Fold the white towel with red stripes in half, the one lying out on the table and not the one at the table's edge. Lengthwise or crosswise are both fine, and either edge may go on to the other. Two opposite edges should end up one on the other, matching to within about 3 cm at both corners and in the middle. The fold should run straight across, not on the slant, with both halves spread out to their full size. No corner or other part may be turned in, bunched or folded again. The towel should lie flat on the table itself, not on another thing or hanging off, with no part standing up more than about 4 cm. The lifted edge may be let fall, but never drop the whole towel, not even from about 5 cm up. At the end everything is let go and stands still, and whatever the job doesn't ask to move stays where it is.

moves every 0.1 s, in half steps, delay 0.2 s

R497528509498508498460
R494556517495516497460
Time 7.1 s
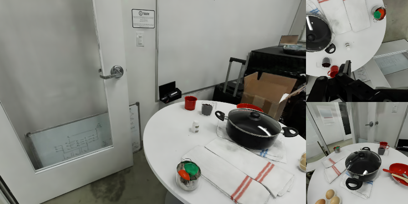C528 R605487359468594511412475460085e705425260

R492582526495524497460
R489596532495528495460
R489600534495530495469
R494576529495524497479
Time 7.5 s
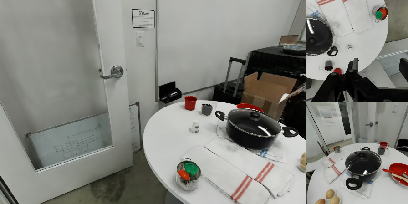C528 R604494361470595511409475466059e703424262

R494574529495526497488
R495574531495528497500
R493584531497530494500
R494570525497524494500
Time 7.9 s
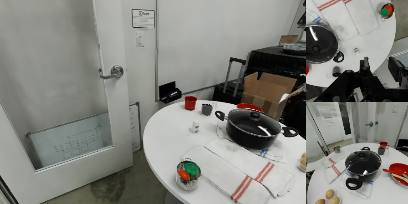C528 R603507364473596511406476478032e697423267

R494574527497524494500
R495576531497526494500
R495586535497528494500
R499570531497524494500
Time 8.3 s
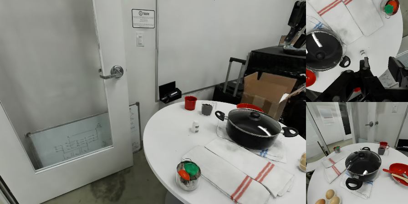C528 R601518367476596511403477489032e691422273

R497576531497524494500
R495578533497526494500
R491584536497528494500
R492570529497522494500
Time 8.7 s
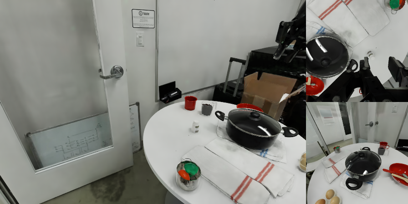C528 R600530371479597511402479501032e685421281

R488572530497524494500
R487574534497526494500
R486582539495528495500
R485568535495522497500
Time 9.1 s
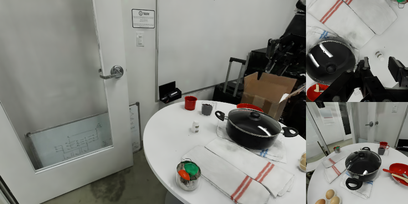C528 R600542374483598511403481513032e680422290

R483572537495524497500
R483576537495526497500
R484584539495528497500
R485570535495522497500
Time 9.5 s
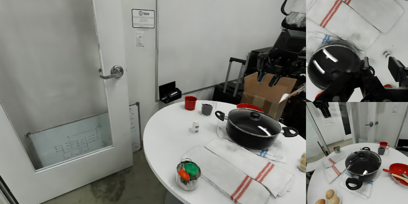C528 R599553377486599510404484524032e674425300

R486574539495524497500
R486578541497526496500
R484586541497528496500
R485572533497522496500
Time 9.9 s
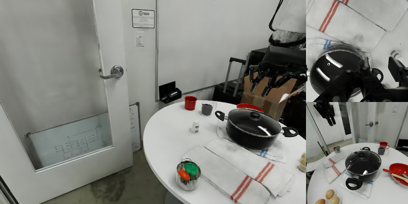C528 R598564381489599508407487536032e669429309

R481576533495522497500
R481580535497524494500
R482588539497528494500
R483574533497522496500
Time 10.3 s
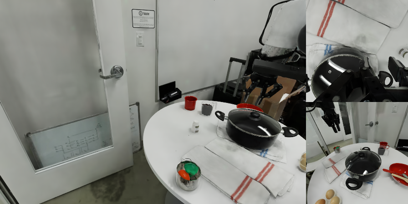C528 R597575384491599507412489546032e664435318

R483578535497522496500
R483580537497524494500
R484588541497528494500
R483572535497524496500
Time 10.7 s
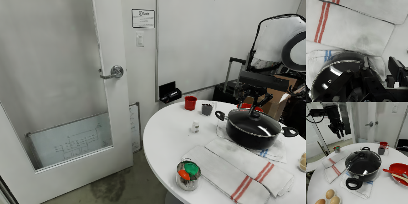C528 R596587388494600505417492556032e658442326

R483578533497524496500
R483576533497524496500
R483574533497524496500
R482570531497522496500
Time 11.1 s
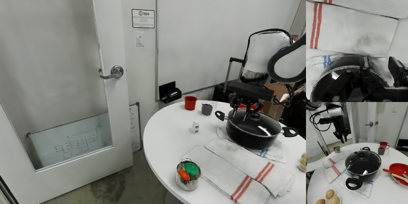C528 R595598392497600503424496565032e652451331

R484554525497518496500
R487544520497516496500
R489534518497516496500
R492528515497514496500
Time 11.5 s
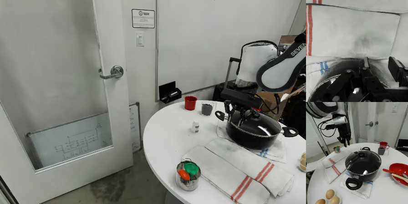C528 R593608395498600502430497571032e648459336

R494524513497512496500
R495522509497512496500
R497520509497510496500
R497520507497510496500
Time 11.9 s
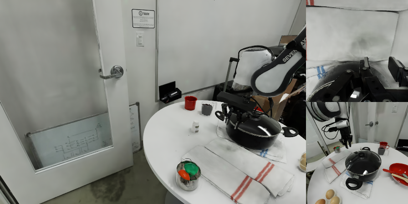C528 R592612397498600501433498574032e646463337

R497518507497510494500
R497514505497508494500
R499508504497508496500
R498504502497506496500
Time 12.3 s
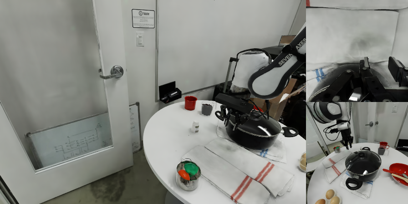C528 R592615398498600501435498576032e645466338

R500500502497506496500
R500498500497506496500
R502498500497504496500
hold
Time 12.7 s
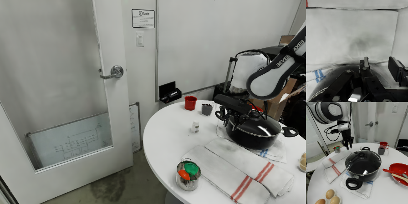C528 R592616398499600501436499577032e644467339

hold
hold
hold
hold
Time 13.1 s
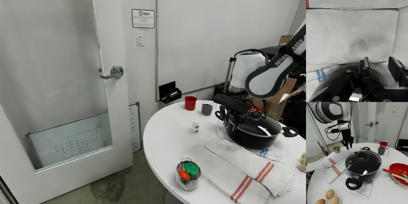C528 R592615398500600500437500578032e644467338

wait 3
R492518511
R483534521
R475558534
R468576545
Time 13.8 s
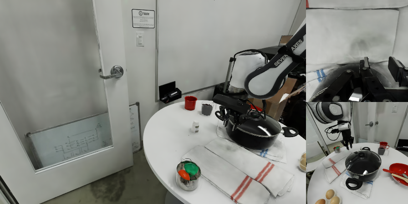C528 R592616399500600500437500578032e644468339

R468574545
R467578548
R465578550
R470562541
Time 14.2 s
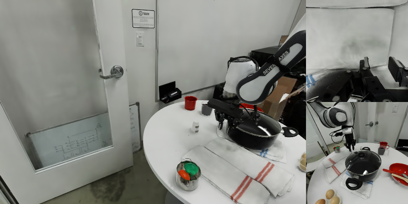C528 R588625403501600500438501578032e641478341

R473558536
R478554530
R483538523
R489536518
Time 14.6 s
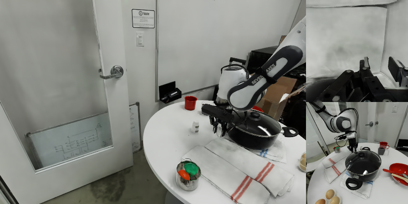C528 R585634408501600500438501579032e639489344

R492534513
R494534511
R495526509
R497524509
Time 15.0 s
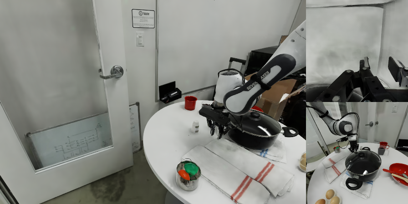C528 R583639410501600500438501579032e639496344

R499522508
R499520506
R499522506
R501522504
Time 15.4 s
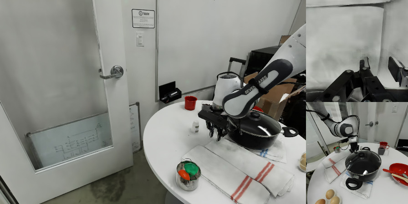C528 R583643410501600500438500579032e638499344

R501518504
R501512504
R501506506
R501502506
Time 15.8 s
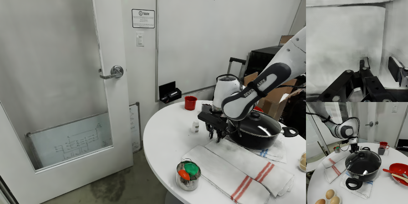C528 R583645410501600500438501579032e638502344

R501502506
hold
hold
hold
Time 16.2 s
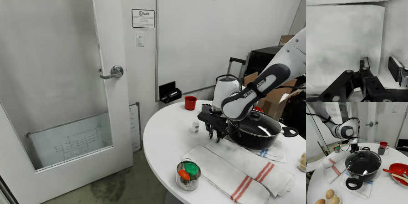C528 R583646411500600500438500578032e638503344

hold
hold
hold
R500500498500502500468
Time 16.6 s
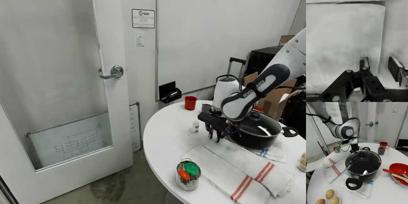C528 R583646411500600500437500578032e638503344

R500500498500502500468
R500500498500502500471
R502500498500502500480
R502500498500502500490
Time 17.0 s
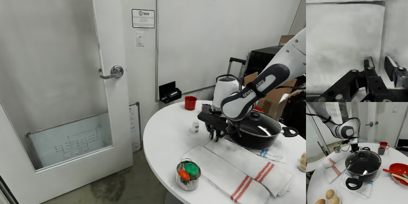C528 R583646411500600500437500578016e638503344

R502500498500502500492
R502500498500502500492
R502500498500502500492
R505478493
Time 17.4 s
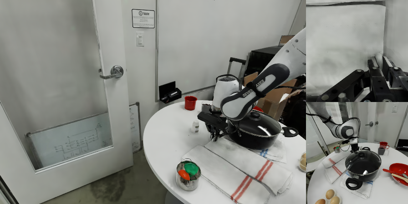C528 R583646411500600500437500578009e638503344

R508454489
R514418474503502495492
R518382461507500491492
R524358442512502486492
R527346423515502481492
R526378431514502486492
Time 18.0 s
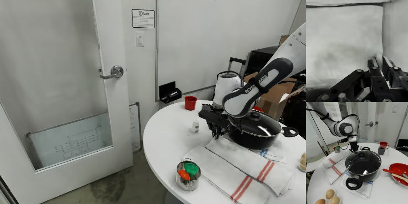C528 R583639409502600501437501578009e637495342

R529382423514500486492
R534384420514500486492
R543380413512500488492
R544374406511500490492
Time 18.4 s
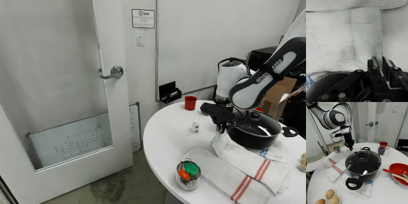C528 R584623400510599506437501578009e633477333

R550386405509500495492
R559400408506500497492
R553424425
R558442429
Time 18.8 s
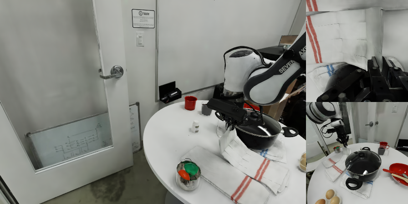C528 R589609389516598510438502578009e632463323

R562452428
R552462442
R555470437501496504492
R561476436499494506492
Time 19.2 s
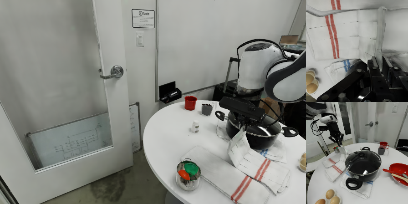C528 R596604379517598510438503579009e636453317

R551478448501494506492
R557488451497494507492
R564496452495492509492
R551494464495492509492
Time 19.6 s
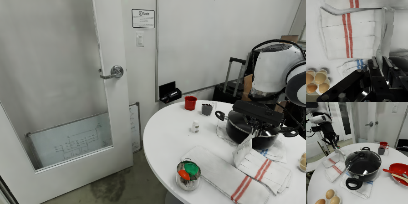C528 R605604371516598508438504578009e639448314

R555506463492490511492
R555516463490490514492
R548516467490490516492
R548526468490492516492
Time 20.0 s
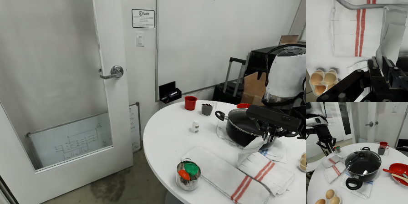C528 R614607365515599505437505578009e642447316

R546538467490492516492
R540544470490492514492
R537558466492492513492
R533566467494492511492
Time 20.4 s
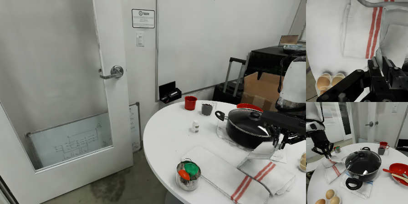C528 R623612360510600500436506576009e646448322

R529570465496492511492
R525576464497492509492
R521578464497492507492
R516574469499492506492
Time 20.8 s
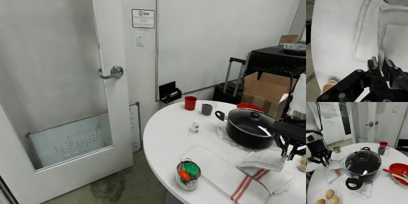C528 R631622355507600496434507575009e646454330

R503552481499494506492
R496546488501494506492
R490542498501494506492
R488540498501494506492
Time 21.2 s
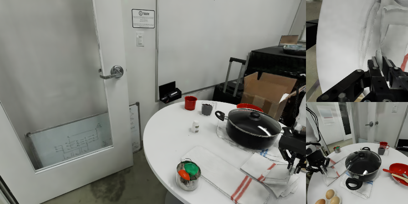C528 R637632349507600495433509574009e643463335

R486534500501494506492
R484530500501494506492
R482526503501496506492
R482522503501496508492
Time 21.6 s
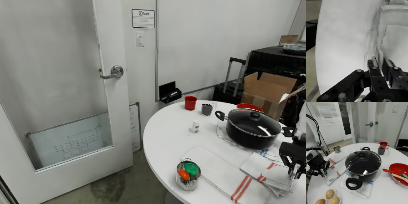C528 R638637348507600495433509574009e641469337

R480522503501496508492
R482520503501496508492
R482520503501496506492
R482516503501496506492
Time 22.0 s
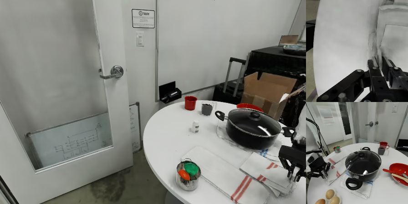C528 R638641348507600495433509574009e640472338

R480510503501494506492
R480504503501494506492
R480500503501496506492
R480498503501496506492
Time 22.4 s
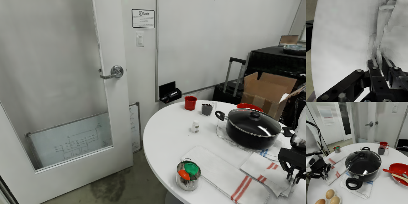C528 R639643347507600495433509574009e639475338

R480498503501496506492
R482498503501496506492
R488500502
R496500503
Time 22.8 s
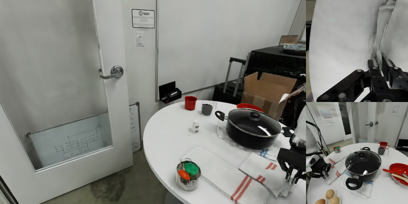C528 R637643348506600495432508573009e639475339

hold
hold
hold
hold
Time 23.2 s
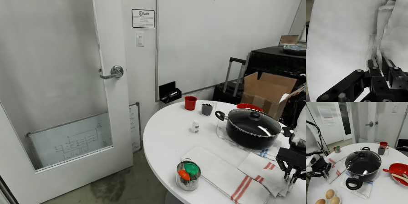C528 R636643348505600495431506572009e640475339

hold
hold
R500500498500500500522
R500500498500500500522
R500500498500500500521
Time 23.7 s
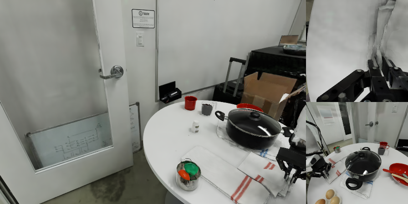C528 R636643348504600495431506572009e640475339

R500500500500500500518
R500500500500500500509
hold
hold
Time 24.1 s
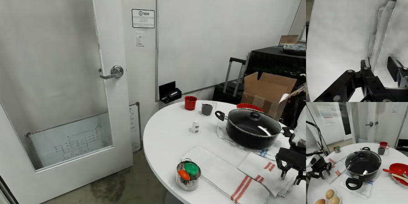C528 R636643348504600495431506572030e640475339

hold
hold
hold
hold
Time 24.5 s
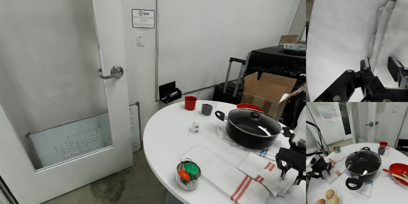C528 R636643348504600495431506572031e640475339

hold
R500476500
R500454500
R496426503
R497402505
R492378511
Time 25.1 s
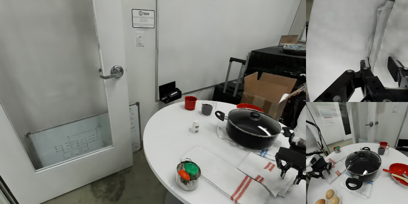C528 R636642348504600496431506572031e640473339

R488364516
R483354523
R482350527
R485364520
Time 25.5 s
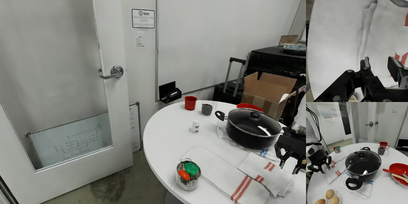C528 R632630352503600497431504572031e644462335

R490382516
R500418500
R509450491
R512472484
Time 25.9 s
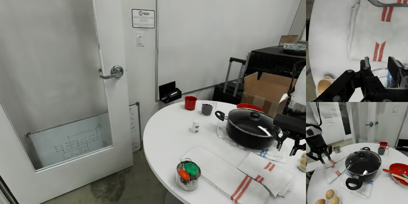C528 R628613358503600497431504572031e651448327

R513484482
R512488484
R510486486
R507486491
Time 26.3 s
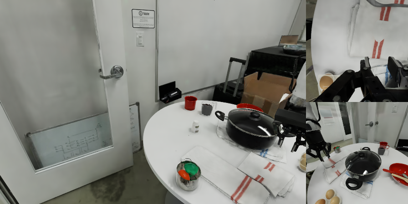C528 R628610358504600497431505572031e654444325

R503486495
R502490498
R502494500
hold
